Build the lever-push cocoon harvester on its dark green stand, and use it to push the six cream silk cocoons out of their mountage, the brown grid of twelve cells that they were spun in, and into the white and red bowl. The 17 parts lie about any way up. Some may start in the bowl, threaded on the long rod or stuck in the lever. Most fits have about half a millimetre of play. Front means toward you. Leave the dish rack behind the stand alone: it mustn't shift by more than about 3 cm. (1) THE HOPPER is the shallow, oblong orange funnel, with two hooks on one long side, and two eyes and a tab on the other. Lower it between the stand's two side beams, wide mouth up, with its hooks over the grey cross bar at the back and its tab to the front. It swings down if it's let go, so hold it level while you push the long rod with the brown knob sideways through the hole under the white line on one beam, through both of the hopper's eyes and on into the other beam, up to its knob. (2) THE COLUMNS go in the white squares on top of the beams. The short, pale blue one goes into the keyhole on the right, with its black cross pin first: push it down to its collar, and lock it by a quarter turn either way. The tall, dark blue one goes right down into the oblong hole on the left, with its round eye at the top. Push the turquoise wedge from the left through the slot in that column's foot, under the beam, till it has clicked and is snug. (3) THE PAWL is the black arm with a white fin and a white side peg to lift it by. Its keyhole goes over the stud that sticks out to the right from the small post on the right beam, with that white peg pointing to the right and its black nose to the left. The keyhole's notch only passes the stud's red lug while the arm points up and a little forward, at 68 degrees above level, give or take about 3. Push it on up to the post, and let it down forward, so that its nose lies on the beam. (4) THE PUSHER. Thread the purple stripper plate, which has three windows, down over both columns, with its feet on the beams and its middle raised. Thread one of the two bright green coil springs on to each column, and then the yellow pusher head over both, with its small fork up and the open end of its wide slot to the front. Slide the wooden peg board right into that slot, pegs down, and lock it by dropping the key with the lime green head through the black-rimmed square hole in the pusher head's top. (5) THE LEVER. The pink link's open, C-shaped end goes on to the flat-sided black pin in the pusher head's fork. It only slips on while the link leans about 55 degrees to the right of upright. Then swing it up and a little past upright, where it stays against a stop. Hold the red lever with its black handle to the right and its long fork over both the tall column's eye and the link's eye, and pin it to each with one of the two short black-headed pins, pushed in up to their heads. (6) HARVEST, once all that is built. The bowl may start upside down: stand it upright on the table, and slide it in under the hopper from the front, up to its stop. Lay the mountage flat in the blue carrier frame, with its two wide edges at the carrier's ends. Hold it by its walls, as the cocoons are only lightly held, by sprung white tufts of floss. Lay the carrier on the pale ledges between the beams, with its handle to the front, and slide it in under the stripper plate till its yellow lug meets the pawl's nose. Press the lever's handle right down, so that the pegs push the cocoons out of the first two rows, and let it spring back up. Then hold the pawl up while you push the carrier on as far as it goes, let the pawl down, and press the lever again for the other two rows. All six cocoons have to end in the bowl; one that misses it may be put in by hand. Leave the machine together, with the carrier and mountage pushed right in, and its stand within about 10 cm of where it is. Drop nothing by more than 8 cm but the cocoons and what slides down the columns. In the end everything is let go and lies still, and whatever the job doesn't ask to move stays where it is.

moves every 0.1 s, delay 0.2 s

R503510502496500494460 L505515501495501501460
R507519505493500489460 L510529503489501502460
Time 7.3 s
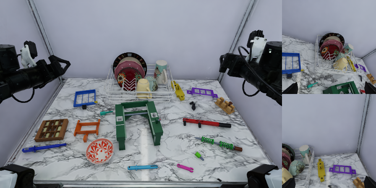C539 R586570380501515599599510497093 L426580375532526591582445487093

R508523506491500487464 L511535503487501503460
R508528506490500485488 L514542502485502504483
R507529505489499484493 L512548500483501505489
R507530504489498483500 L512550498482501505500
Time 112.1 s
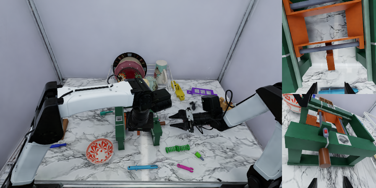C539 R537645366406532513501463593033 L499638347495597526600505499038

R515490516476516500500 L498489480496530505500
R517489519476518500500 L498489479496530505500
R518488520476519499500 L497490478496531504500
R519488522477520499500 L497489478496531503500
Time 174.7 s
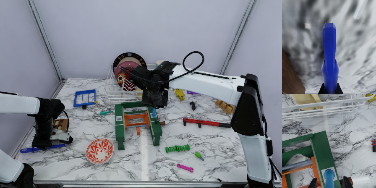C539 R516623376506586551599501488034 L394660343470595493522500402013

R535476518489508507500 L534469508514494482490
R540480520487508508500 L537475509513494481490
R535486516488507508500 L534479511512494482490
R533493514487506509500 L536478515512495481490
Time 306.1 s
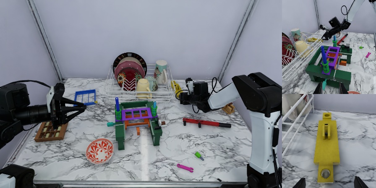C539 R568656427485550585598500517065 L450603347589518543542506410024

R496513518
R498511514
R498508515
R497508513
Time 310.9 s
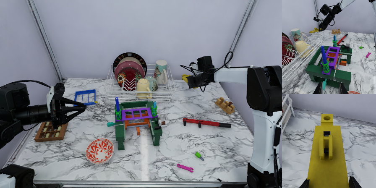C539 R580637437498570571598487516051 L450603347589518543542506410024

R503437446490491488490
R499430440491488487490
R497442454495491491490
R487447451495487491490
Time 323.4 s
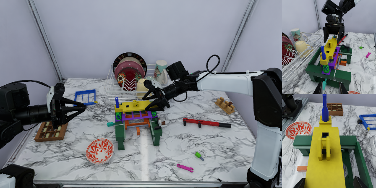C539 R506624372414550489486499599063 L450603347589518543542506410024

R533479501500502499500
R538478504501504498500
R542481506501508496500
R544487507500510495500
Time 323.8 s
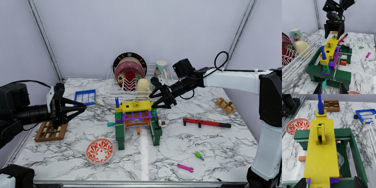C539 R515621375415552492491500600063 L450603347589518543542506410024

R534495503499509495500
R535503505498510493500
R536507506498512492500
R540508509499514492500
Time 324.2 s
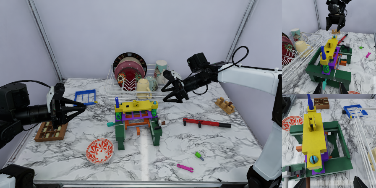C539 R527616379416555503502498600064 L450603347589518543542506410024

R544508511499515492500
R544509513499516492500
R542511513498516492500
R542514513498516492500
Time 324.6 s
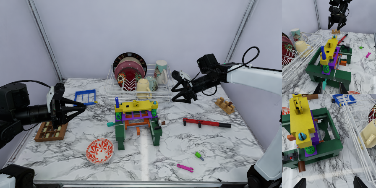C539 R541619384422561516518497598064 L450603347589518543542506410024

R542515514498516492500
R542515515498517492500
R529509511499512494500
R529509511500512495500
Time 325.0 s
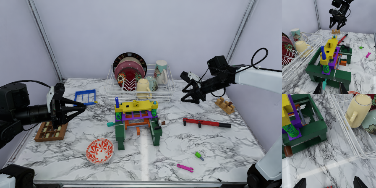C539 R552624387430567525532498595064 L450603347589518543542506410024

R531509513500512495500
R538512516500514494500
R530508514500512495500
R530510514500512495500
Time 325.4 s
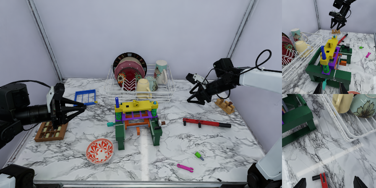C539 R564628391438571533545497589064 L450603347589518543542506410024

R530513514499512495500
R537517516498514494500
R531514514498512495500
R532518514498512495500
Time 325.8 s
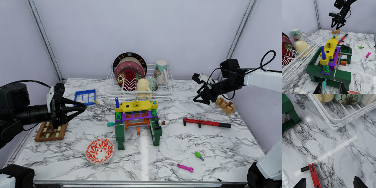C539 R574630395447574541555494583064 L450603347589518543542506410024

R532521514497512495500
R538525516496513495500
R531521513496511496500
R532520514497511495500
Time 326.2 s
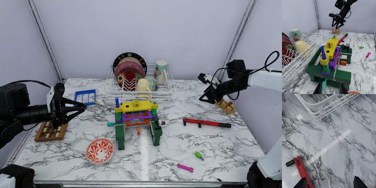C539 R582633399454576546563492577064 L450603347589518543542506410024

R533517515498511495500
R539518518498513495500
R532515515498511496500
R534513516498511496500
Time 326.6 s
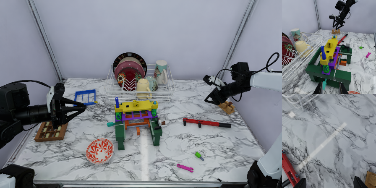C539 R592638402463579548571491570064 L450603347589518543542506410024

R534509519499511495500
R541510522499513494500
R534507520500511495500
R534506518500510496500
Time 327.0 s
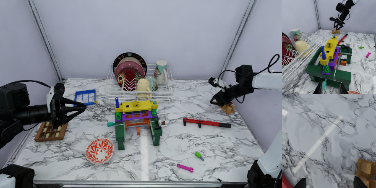C539 R604644405473583549579490561064 L450603347589518543542506410024

R530505517500509496500
R530505518500509496500
R529506516500508496500
R521504513500506497500
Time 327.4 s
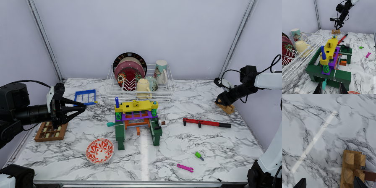C539 R613646408480584550584488554064 L450603347589518543542506410024

R518502512500505498500
R515500512501505498500
R515501512501505498500
R514502511500504498500
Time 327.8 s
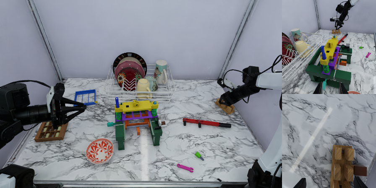C539 R619648409485585550586486550064 L450603347589518543542506410024

R513502511500504498500
R513501511500504498500
R513501510500504499500
R511501509500503499500
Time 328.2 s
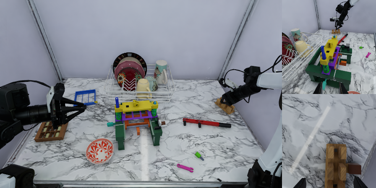C539 R621649410487586550587486547064 L450603347589518543542506410024

R509501509
R505501507
R504500507
R503500507
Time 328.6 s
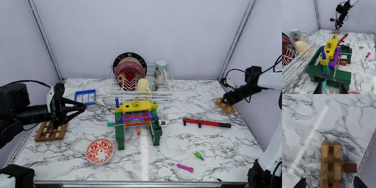C539 R624649411489586550588485546064 L450603347589518543542506410024

R503500507
R503500505
R501501502
hold
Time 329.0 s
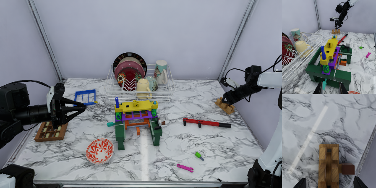C539 R624649412489586551588484545064 L450603347589518543542506410024

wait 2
R495510507500501500494
R492518514500501500494
R493519515
R492518517
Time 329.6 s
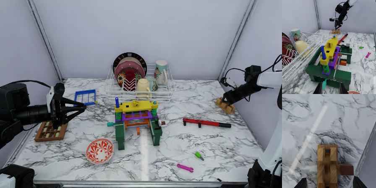C539 R625650413490586550589485544060 L450603347589518543542506410024

R492511518503499499500
R493507519504499499500
R494507518504499499500
R494506515504499499500
